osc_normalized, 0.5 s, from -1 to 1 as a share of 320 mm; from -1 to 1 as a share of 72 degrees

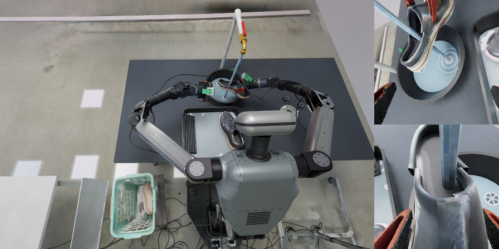R 558 -87 203, 28 77 -57, 91 -40 -8, 60. L 484 116 274, 29 -74 -61, -85 10 -52, 91. Camera -67 288 1166, 36 -2 -93, -6 -100 0

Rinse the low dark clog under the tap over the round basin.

[0.001, -0.003, -0.002, 0.130, 0.244, -0.052, 0.55, 0.000, 0.000, 0.000, 0.000, 0.000, 0.000, -1.00]
